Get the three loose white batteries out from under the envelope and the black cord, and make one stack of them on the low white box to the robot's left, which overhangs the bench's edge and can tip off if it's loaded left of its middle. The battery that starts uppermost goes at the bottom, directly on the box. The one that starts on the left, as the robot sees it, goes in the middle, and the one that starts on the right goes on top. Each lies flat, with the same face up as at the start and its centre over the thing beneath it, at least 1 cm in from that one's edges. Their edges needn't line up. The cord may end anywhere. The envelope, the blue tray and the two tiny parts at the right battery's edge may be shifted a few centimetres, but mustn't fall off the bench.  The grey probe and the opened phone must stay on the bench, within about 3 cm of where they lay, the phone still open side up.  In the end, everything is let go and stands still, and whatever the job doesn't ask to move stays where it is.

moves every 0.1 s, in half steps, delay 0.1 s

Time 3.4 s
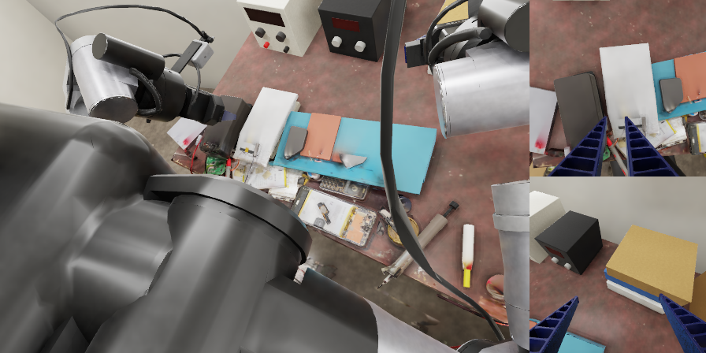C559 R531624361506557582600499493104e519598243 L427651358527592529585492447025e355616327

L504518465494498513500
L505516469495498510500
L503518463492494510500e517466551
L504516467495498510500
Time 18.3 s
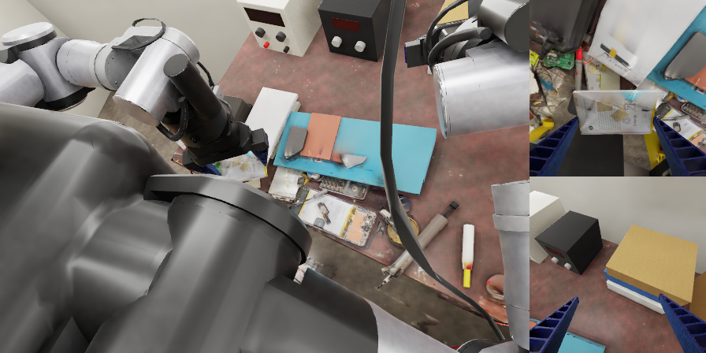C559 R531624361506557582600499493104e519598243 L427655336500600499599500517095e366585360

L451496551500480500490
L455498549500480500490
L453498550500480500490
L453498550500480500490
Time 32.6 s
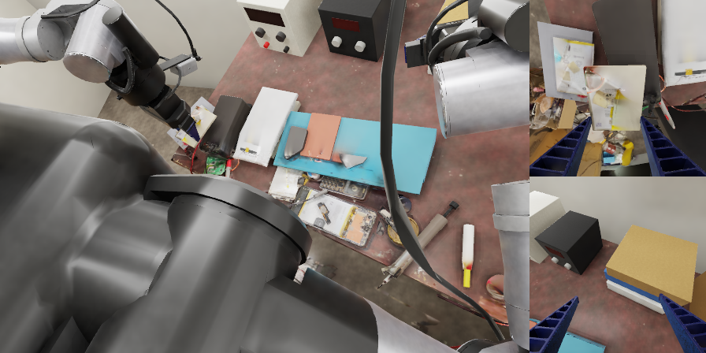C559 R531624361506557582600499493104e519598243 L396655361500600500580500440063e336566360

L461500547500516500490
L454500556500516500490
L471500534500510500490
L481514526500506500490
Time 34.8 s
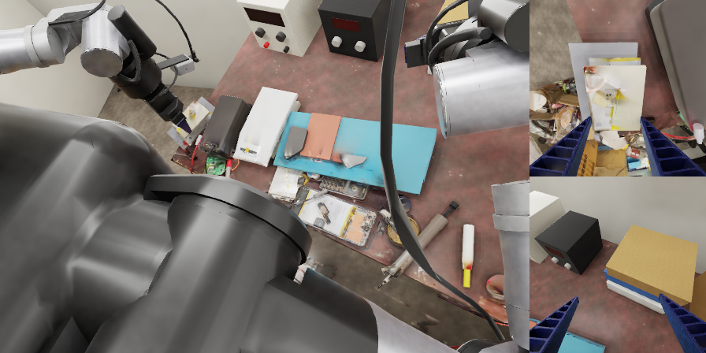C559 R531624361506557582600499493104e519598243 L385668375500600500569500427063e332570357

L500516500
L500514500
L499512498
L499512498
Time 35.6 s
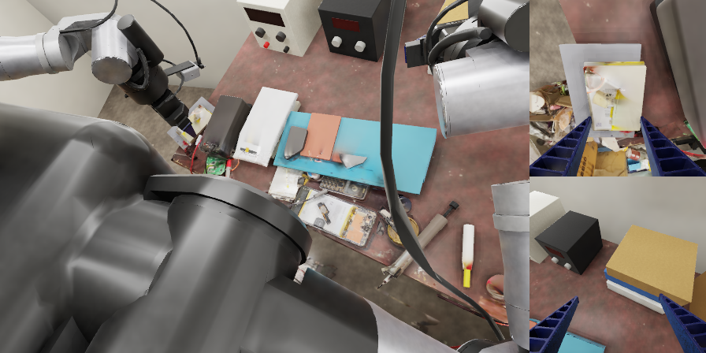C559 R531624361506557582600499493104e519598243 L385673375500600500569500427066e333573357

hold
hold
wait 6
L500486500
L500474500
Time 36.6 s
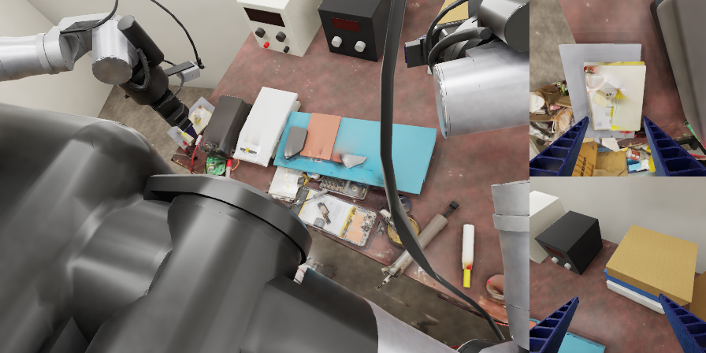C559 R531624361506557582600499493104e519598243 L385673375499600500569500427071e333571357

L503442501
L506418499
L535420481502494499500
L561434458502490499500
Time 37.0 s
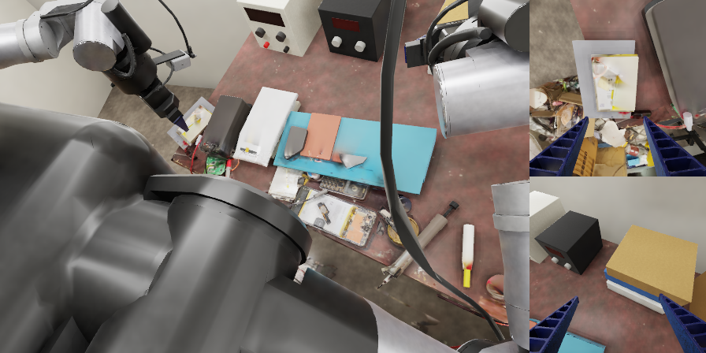C559 R531624361506557582600499493104e519598243 L387659373499600500571501430071e333567358

L568464450499492498508
L561488454499490498508
L557498456500490500505e538534509
L534498475e524524504
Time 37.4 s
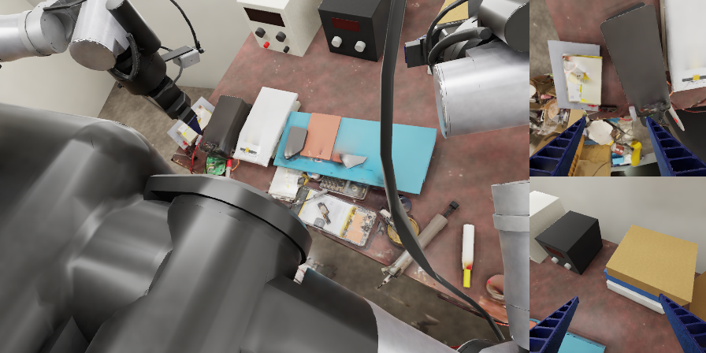C559 R531624361506557582600499493104e519598243 L400655363499600500577501436078e339569361

L535498472499494498500
L545498463500488500500
L559496455502492499500
L534496475
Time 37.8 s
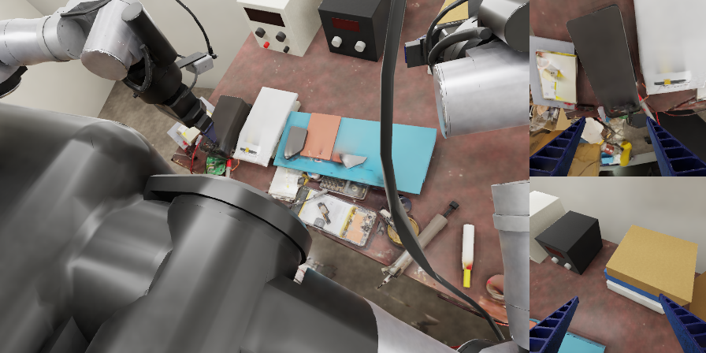C559 R531624361506557582600499493104e519598243 L409655356500600500581500441078e347574362

L533498473500496500500
L546500465500490500500
L557498456500490500500
L532498476500494500500
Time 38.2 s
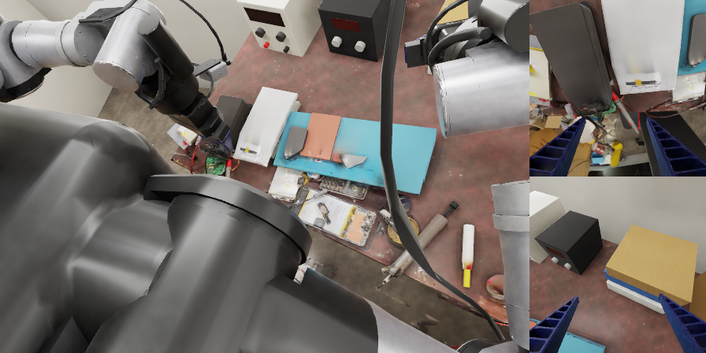C559 R531624361506557582600499493104e519598243 L418655348500600499584500446078e356577363

L533498478500494500500
L546498468500488500500
L557498456500490500500
L533500478
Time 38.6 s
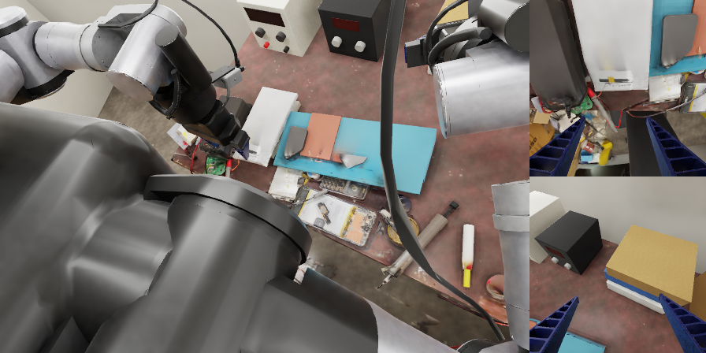C559 R531624361506557582600499493104e519598243 L427655341500600499588500452078e366580363

L533500478502494499500e540492501
L546502468503488501500e557492498
L556500457500490500500
L546522465500492500500
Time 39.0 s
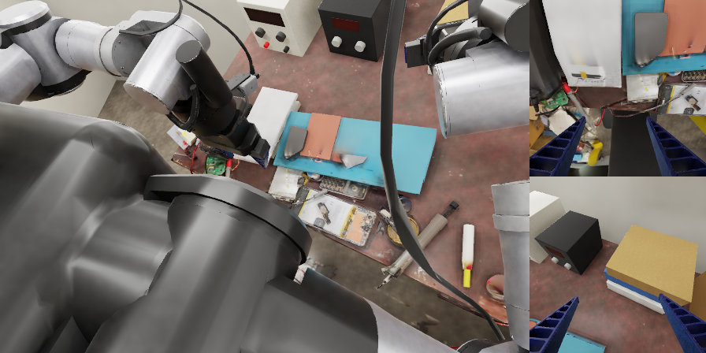C559 R531624361506557582600499493104e519598243 L436655334500600499591499458078e377581361

L536538474501494502500
L523536479499494503500
L511534491
L502536499
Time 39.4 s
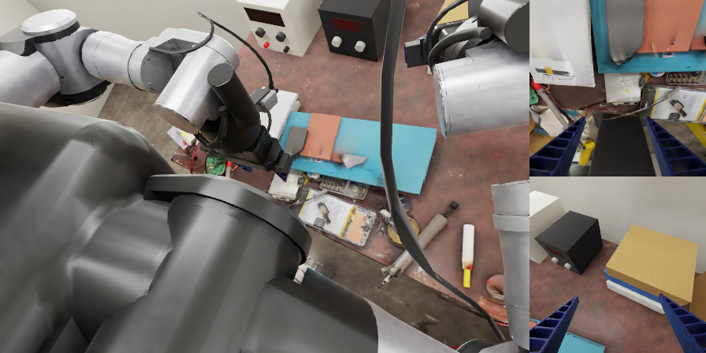C559 R531624361506557582600499493104e519598243 L442663330500600500592500461078e384585358

L499532498
L499524498
L500520500
L500514500
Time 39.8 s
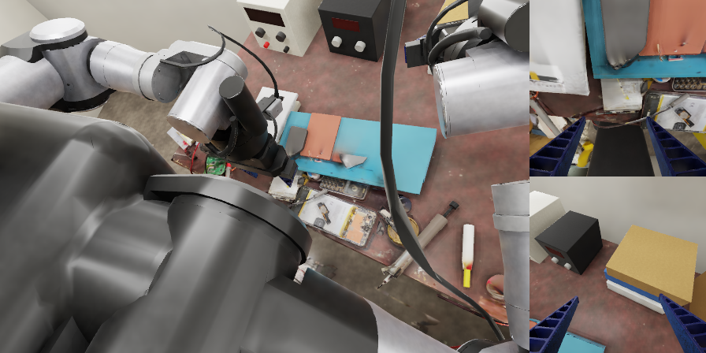C559 R531624361506557582600499493104e519598243 L442668330500600500592500461078e384587356

L500512500
L500512500
L500514500
L500514500
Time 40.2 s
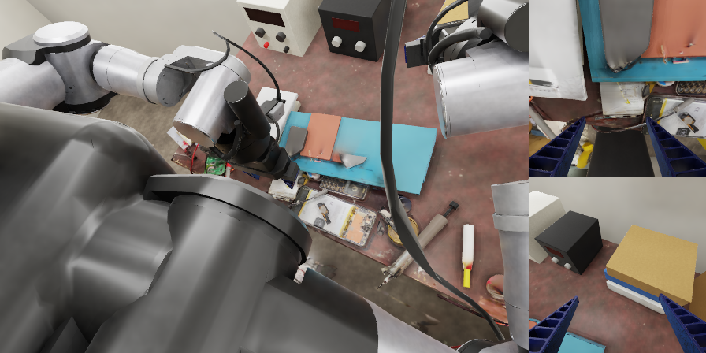C559 R531624361506557582600499493104e519598243 L442671330500600500592500461078e384588356

L498510501
hold
hold
hold
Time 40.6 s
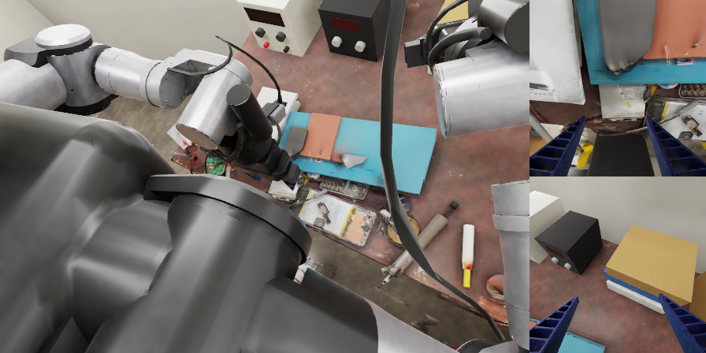C559 R531624361506557582600499493104e519598243 L442672330500600499592500461078e384589355

hold
L503506501
L503512501500498500500
L503510501
L502510499
L502512499
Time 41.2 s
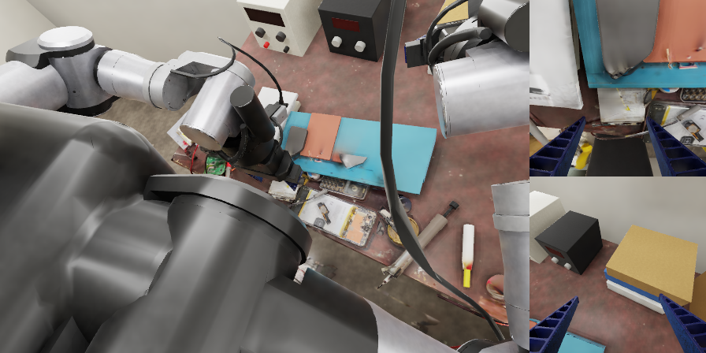C559 R531624361506557582600499493104e519598243 L443674331500600500593500462078e385590355

L499510498
L500508500
L502506499
L505504497
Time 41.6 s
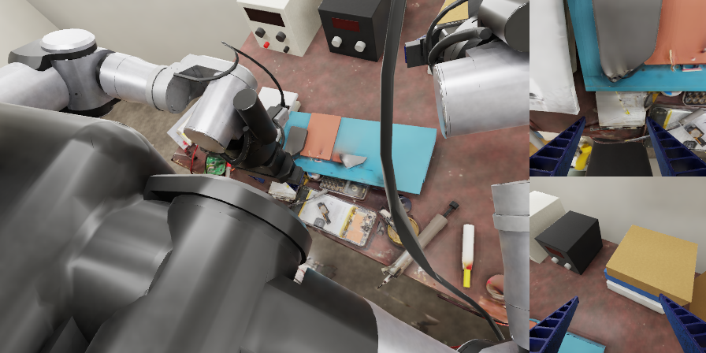C559 R531624361506557582600499493104e519598243 L443676330500600499593500462078e385591354

L511502495
L513500494
L511498495
L503498501
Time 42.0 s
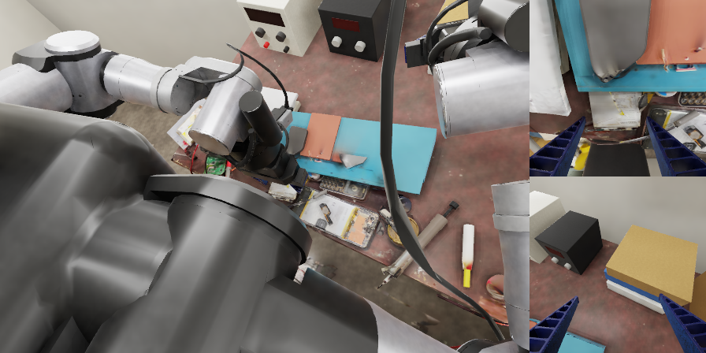C559 R531624361506557582600499493104e519598243 L445676329500600499593500462078e386591353

L495498503
L491498505
L492500502
L496502500
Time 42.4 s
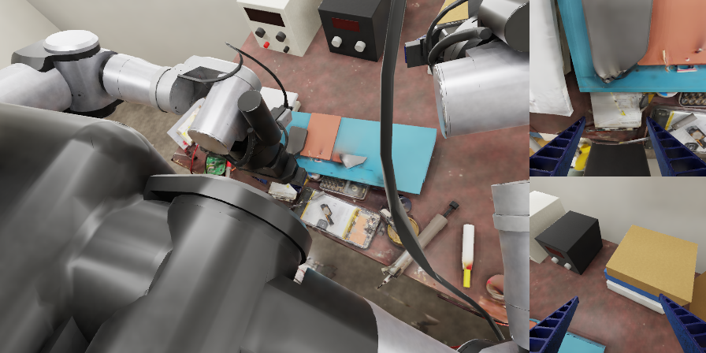C559 R531624361506557582600499493104e519598243 L443676330499600500593500462078e386591354

L498504501
L498506501
L498508501
L498504501
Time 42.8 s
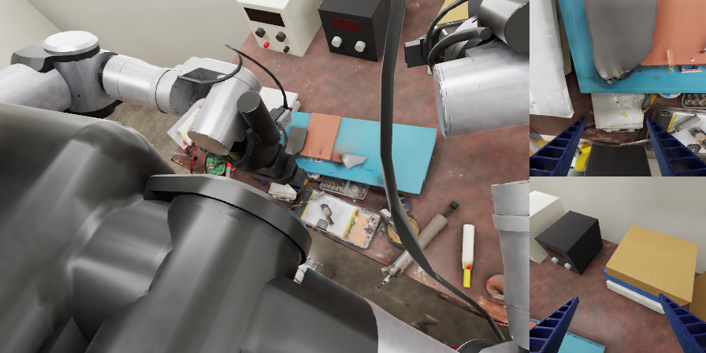C559 R531624361506557582600499493104e519598243 L443677330500600499593500462078e385591354

hold
L500500500500500500471
L500500500500500500471
L500500500500500500484
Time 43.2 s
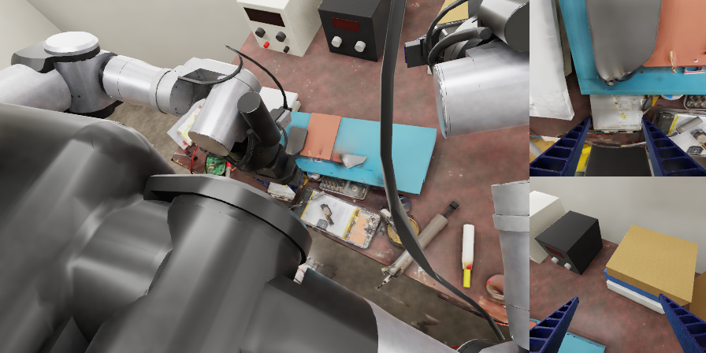C559 R531624361506557582600499493104e519598243 L443678330500600499593500462062e385591353

L500500500500500500488
L500500500500500500488
L500500500500500500488
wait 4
L494500501
L488498503
L485496502496500500490
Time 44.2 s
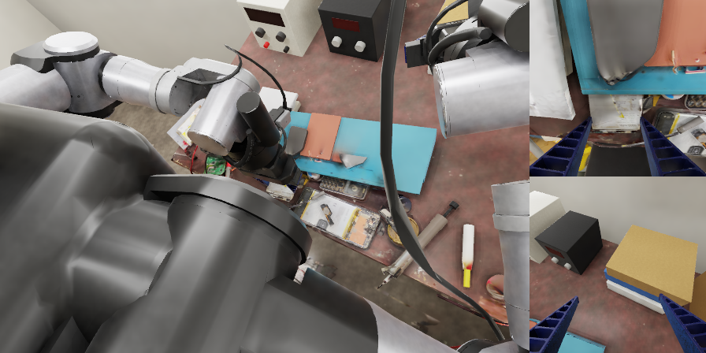C559 R531624361506557582600499493104e519598243 L442677330500600499593500462062e384591354

L484494500494500501490
L488492496492498502490
L494492490490500503490
L497492490489500505490
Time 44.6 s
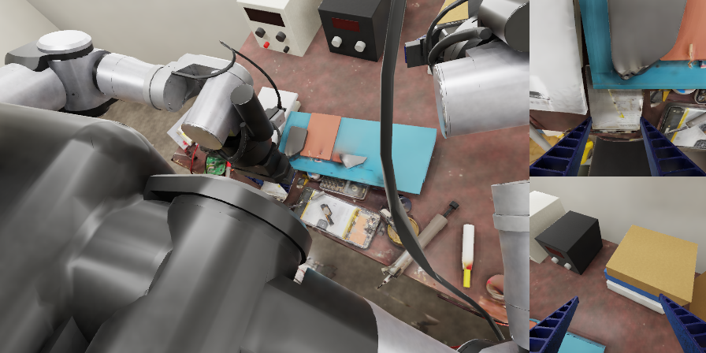C559 R531624361506557582600499493104e519598243 L439676329498600494592500462062e382591355

L497492490489498505490
L495490480490498503490
L492490467490500503490
L493474465497502502490
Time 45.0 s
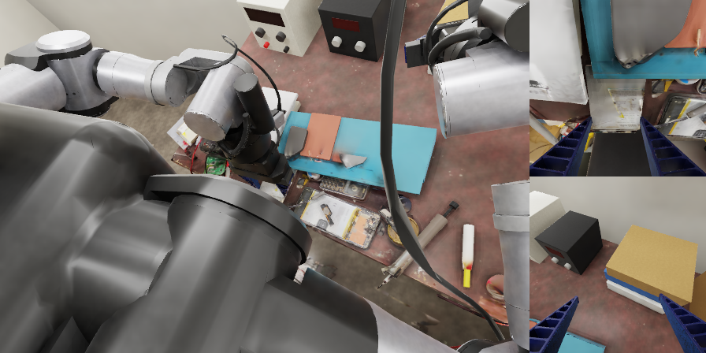C559 R531624361506557582600499493104e519598243 L438675326495599486593500463062e382590355

L495460468
L498428492512506493490
L497404514522510489490
L483424534517512490490
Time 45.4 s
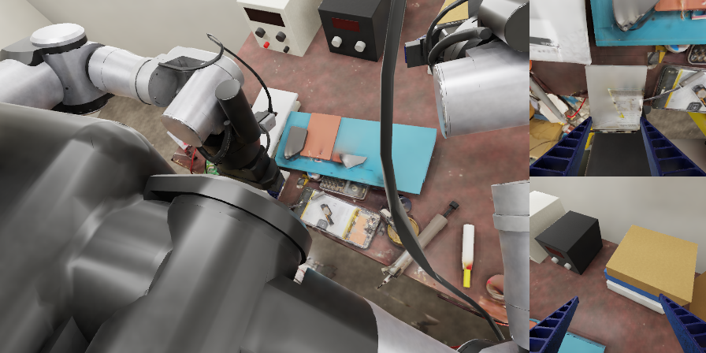C559 R531624361506557582600499493104e519598243 L436662323497600494592501460062e380587358

L465456542510514494490
L455472546508510498490
L456482543503510498490
L452494548500510500490e439466518
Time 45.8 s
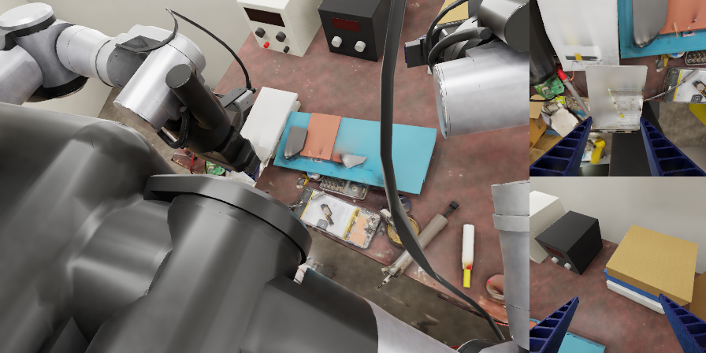C559 R531624361506557582600499493104e519598243 L428655333500600500588500452062e372580362

L449498547498510501490e436468513
L469498530500506500490
L470498528500506500490
L458498539499510498490
